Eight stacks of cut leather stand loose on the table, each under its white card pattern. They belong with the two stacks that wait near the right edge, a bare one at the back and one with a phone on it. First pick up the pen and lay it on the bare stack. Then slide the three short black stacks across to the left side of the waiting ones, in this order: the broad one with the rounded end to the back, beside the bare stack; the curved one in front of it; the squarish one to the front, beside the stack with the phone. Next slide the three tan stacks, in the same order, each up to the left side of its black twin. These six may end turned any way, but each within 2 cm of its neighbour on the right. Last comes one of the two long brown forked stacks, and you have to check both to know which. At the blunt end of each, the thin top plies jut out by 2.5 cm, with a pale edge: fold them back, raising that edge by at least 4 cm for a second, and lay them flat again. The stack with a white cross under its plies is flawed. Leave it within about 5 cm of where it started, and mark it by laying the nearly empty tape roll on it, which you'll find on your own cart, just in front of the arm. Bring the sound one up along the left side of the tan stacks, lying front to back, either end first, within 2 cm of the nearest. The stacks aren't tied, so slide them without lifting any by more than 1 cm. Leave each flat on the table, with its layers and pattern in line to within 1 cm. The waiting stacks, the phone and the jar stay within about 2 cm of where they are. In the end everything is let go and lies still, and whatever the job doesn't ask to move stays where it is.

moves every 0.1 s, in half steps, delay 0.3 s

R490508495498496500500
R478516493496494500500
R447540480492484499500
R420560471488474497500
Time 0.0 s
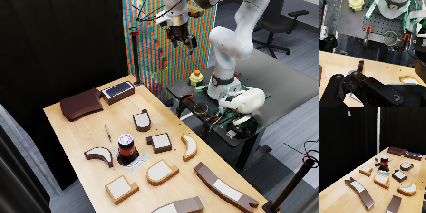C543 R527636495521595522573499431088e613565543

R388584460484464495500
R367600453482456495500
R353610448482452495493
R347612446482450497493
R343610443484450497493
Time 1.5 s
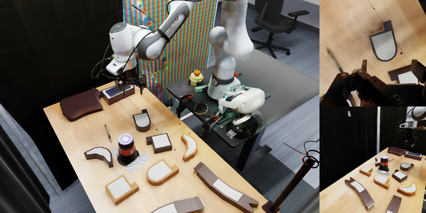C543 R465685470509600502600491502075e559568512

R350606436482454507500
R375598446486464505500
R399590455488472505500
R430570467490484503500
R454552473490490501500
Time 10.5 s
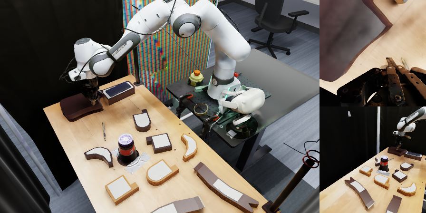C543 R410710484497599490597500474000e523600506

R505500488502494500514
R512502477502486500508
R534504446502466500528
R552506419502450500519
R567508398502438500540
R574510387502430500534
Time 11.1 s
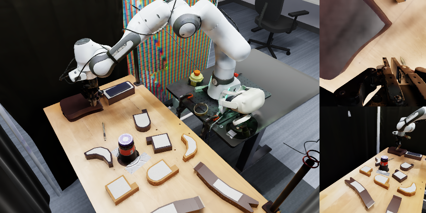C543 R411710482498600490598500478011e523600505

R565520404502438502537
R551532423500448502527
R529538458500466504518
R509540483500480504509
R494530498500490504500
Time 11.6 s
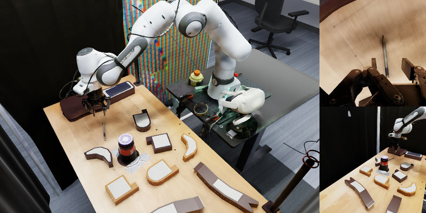C543 R424712463503600491599498515054e526598501

R488522501500496504500
R484516499500498506500
R482512499500498506500
R482512499
R484512497
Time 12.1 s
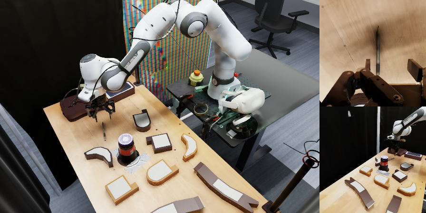C543 R428716460505600492597497525068e527598500

R486512497
R490510497
R492506497
R494500498
R496498496
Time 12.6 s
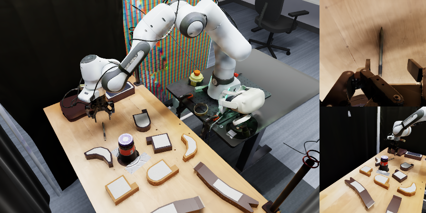C543 R427717460503600492597499526068e526598500

R496496496
R498498498
hold
hold
hold
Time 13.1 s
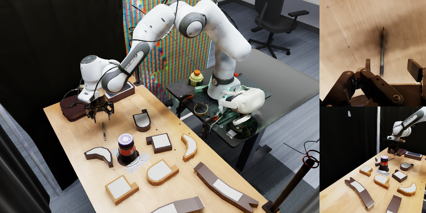C543 R426718460502600491596500526068e526599500

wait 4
R500514500
R498530498
R496554498
R494574496500498500500
R492576495
R490568493
R488548493
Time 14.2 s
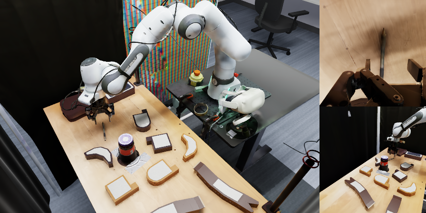C543 R426722460503600492596499526068e524601500

R488530493
R488512493
R490504495
R492500495
R494500496
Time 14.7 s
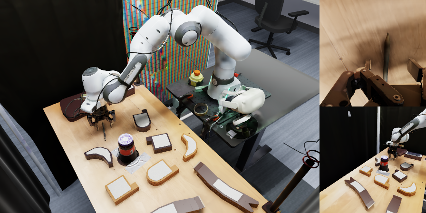C543 R426733460504600493596498526068e521608498

R496500496
R496500496
R496500498
hold
hold
hold
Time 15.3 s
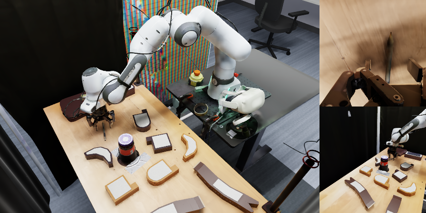C543 R425733459503600492596499527068e521608499

hold
hold
hold
R502500500500500500460
R502500500500500500460
R502500500500500500460
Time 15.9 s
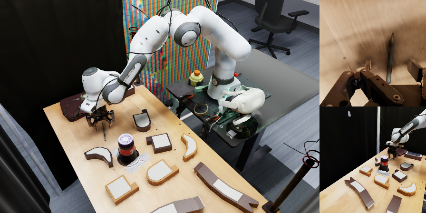C543 R425733459503600492596500527068e521608499

R504498500500500500460
R506500502500500498460
R508502503500500498466
R508504503500500498476
R508504503500500498486
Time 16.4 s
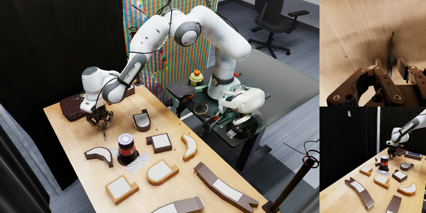C543 R424732459502600491596500527029e521608499

R508504503500500498491
R508504503500502498491
R508504503500502498491
R508504503
R508504503
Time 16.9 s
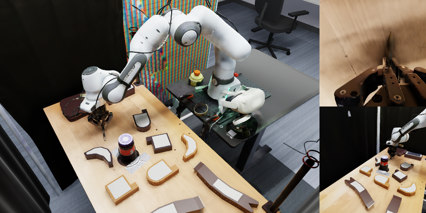C543 R424732459502600491596500527009e521607499

R508504503
R508504503
R504488506500504498491
R501472510500506498491
R490430525500518498491
R478388537502528498491
R454364563502548500491
R434358586504564500491
R410388616502588500491
R391424635500606500491
R380456640500612502491
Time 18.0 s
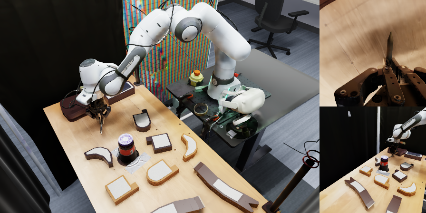C543 R421722466502600492599499513009e522604502

R375476636500612502491
R382494610498598504491
R390506587498586504491
R410526552498562504491
R428540527500544504491
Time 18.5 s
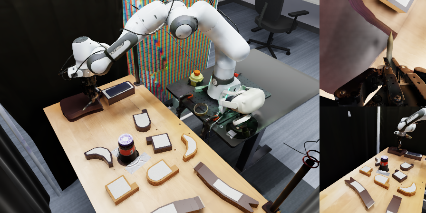C543 R405711494497600493587499450009e520604509

R448540504500524502491
R458532491502512502491
R465510486502506504491
R469492484502504504491
R475492486
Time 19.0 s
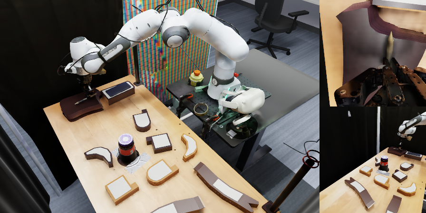C543 R396719506495600493565498424009e514615513

R477492488
R477492488
R479490489
R479490489
R481490489
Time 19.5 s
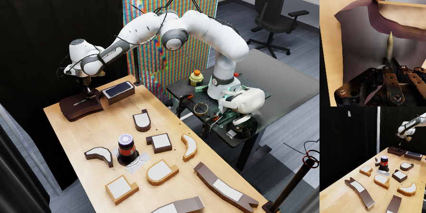C543 R395721506495600494564498423009e513618513

R485490491
R488492493
R494492498
R498492502
R502494504
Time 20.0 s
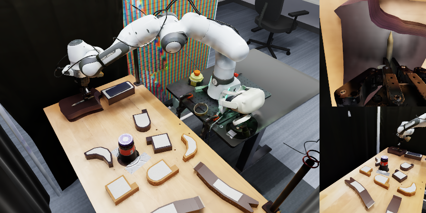C543 R392720504494600495564500423009e512621512

R502494504
R504494504
R504494502
R504494502
R504494502
R504494502
R504494500
R504494500
R504496500
R504498500
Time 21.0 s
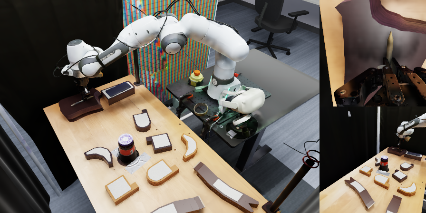C543 R391720504493600495563500423009e512622512

R504500500
R504502498
R504502498
R504502498
hold
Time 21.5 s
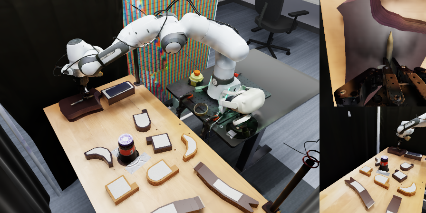C543 R392719505493600495563500423009e512621512

hold
hold
hold
hold
hold
hold
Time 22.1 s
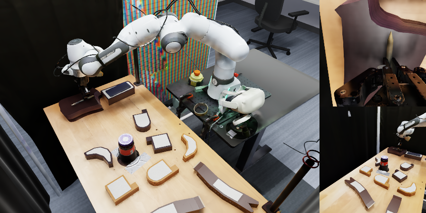C543 R392719504494600494563499423009e512621512

hold
R496500502500498502517
R496500502500498502517
R498500502500500502516
R498500502500500500508
R500500500
hold
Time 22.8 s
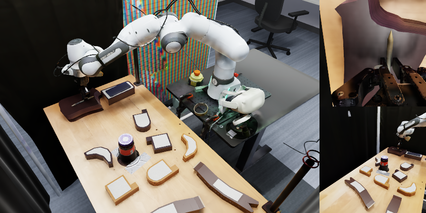C543 R392719504494600494564500423022e512620512

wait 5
R500484500
R500470500
R514444497500494500500
R530424496502490498500
R571432487504476498500
R610448479506464496500
R659474467508448497509
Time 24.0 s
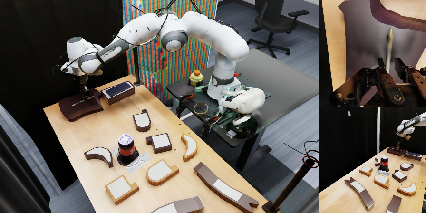C543 R391715504492599493564500424026e513617512

R691492463510438497509
R715502460510432497512
R729502463510430497500
R731500467508428499508
R728496473508428499500
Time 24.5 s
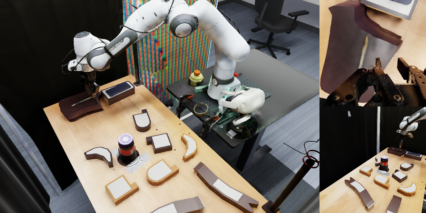C543 R408708498495600495583502444036e523599510

R724494475506428500509
R720492477506428500505
R702492479504432500508
R686492480504438500500
R651498488502450500500
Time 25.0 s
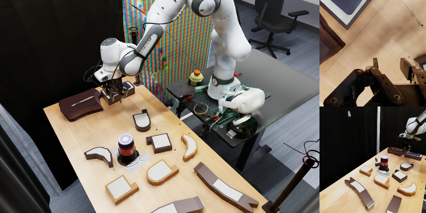C543 R445710489499600499599501488047e542579510

R623506492502458502500
R578514499500474502500
R544520505500484504500
R518516507500494504500
R501510508
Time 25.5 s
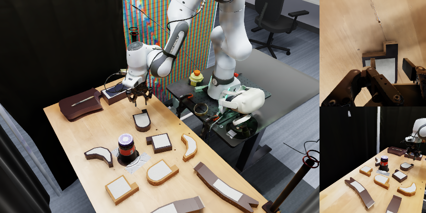C543 R476711483502600501597498524052e557568513

R496504506
R494500506
R494500506
R494500506
R496500506
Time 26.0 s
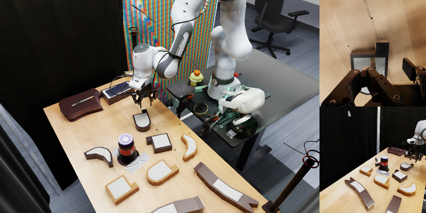C543 R480713483501600501596499529052e559568514

R496502506
R498500504
hold
hold
hold
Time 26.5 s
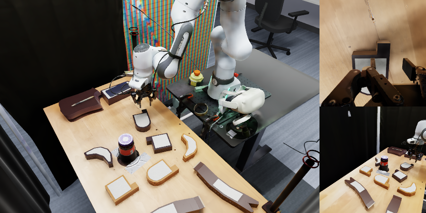C543 R480713484500600501596500529052e559568514

hold
hold
hold
R495512510
R493526520500500500500
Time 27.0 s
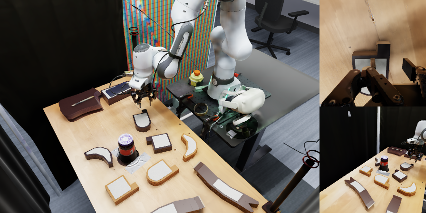C543 R479713484500600501596500529052e558568513

R488550527
R486574531
R488590523
R489598513
R492586499
R493572489
R491546485
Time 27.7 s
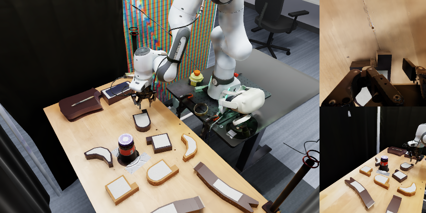C543 R479721488499600502596501528052e554570512

R489528485
R487514487
R489510489
R489508489
R492510493
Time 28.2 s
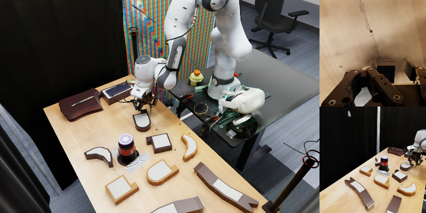C543 R479730489499600503596500529052e547575508

R494510496
R498508500
hold
hold
R502496500
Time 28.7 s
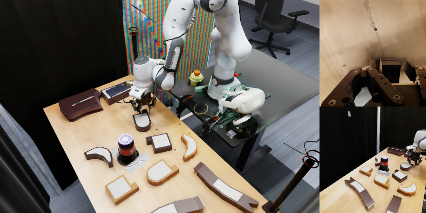C543 R478731488499600501596500529052e546576508

R502496500
R502496500
R504496500
R504496500
R504496500
R504496500
R504496500
R504496500500498500460
R504496500500498500460
R504496500500498500460
R504496500500498500461
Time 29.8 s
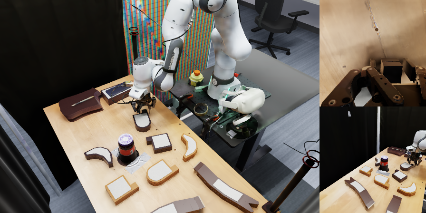C543 R477732488500600501596500529051e545576508

R504496502500500500471
R504496502500500500471
R502498500500500500471
R502498500
hold
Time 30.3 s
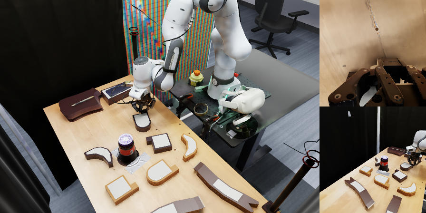C543 R478731488500600501596500529030e545576508

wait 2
R492506499500504500490
R486510499500510500490
R464512496500524500490
R442514492500538500490
R409516486500558500490
R385522482502572500490
R365526475502580500490
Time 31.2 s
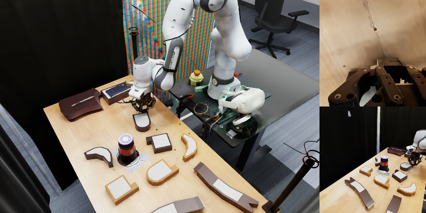C543 R477731487500600500597500525029e545576508

R356530468504584500490
R352532462504584498490
R350534460504582498490
R348534462504580500490
R346534464504576500490
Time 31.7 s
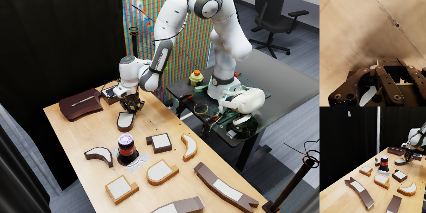C543 R460729484501600499598499483029e539582505

R352532468506570500490
R358532470506564500490
R371530477506554502490
R383528482506546502490
R401528487506536502490
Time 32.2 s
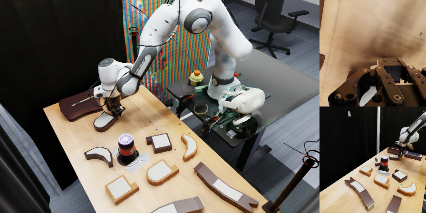C543 R438729478502600498580497441029e530594499

R414526490506530500490
R430524493504524500490
R442524496504518502490
R456520501504514502490
R468516504504510502490
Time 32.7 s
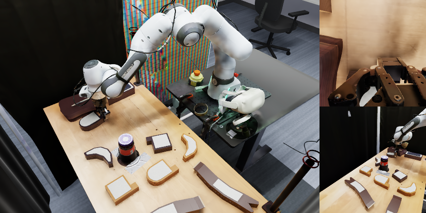C543 R423729475502600498564498424029e524605496

R476516504504508502490
R478516505504506500490
R480518505504506500490
R482520505504506500490
R482520505504506502490
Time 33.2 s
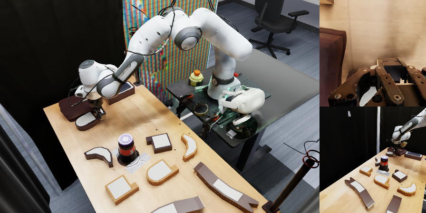C543 R419729474501600498561498421029e522608496

R482522505504506502490
R484520505504506502490
R488516503
R492510501
R496504498
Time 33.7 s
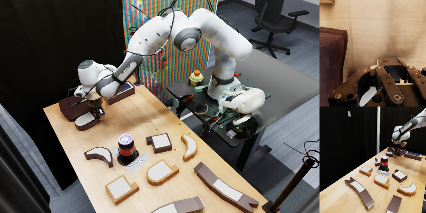C543 R418729474502600499560498420029e521610496

hold
R502496498
R504496498
R504496500
R504498500
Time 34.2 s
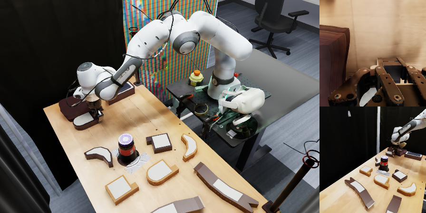C543 R416732475501600500558500419029e520612495

R504498500
R504498500
R504498500
R504498500
R504498500500498500521
R504498500500498500521
R504498500500498500521
R504498502500500500514
R504498502
R504498504
